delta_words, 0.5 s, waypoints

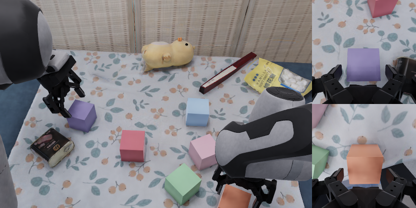R 215 723 299, -11 97 -23, 90 0 -43, 85. L -253 717 602, 41 90 -14, -31 0 -95, 85. Camera 804, 1 76 65, 100 -1 0

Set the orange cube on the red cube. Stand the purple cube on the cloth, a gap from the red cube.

R down 32 away 1 tipaway 0 L right 7 down 38 near 1 tipaway 0
